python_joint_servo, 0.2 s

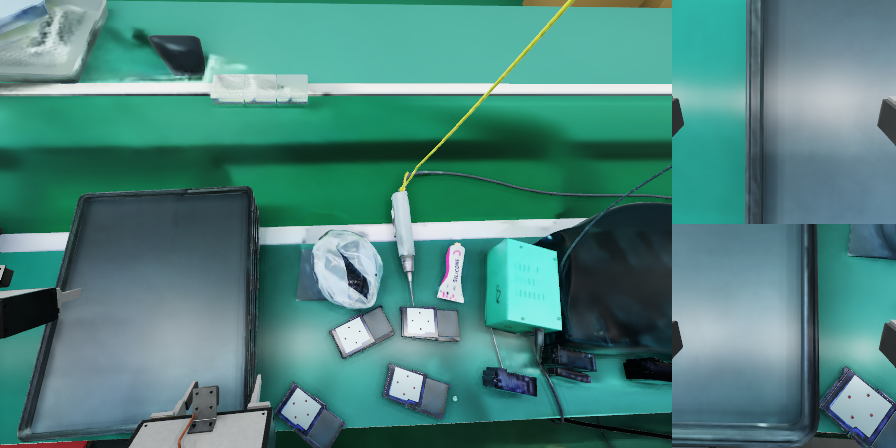R joints 134 -114 -138 -91 -8 114 46, 401 69 192, 57 3 -82, 5 -100 0, 82. L joints -112 -96 109 -119 8 120 -17, 539 359 193, 40 2 -92, 5 -100 0, 82. Camera 403 -68 741, 41 -5 -91, -4 -100 4
right.servo_j([2.333, -1.990, -2.403, -1.594, -0.145, 1.987, 0.794])
right.gripper.move(0.082)
left.servo_j([-1.948, -1.672, 1.902, -2.085, 0.141, 2.092, -0.300])
left.gripper.move(0.082)

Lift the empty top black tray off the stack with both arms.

left.servo_j([-1.930, -1.680, 1.914, -2.094, 0.162, 2.063, -0.301])
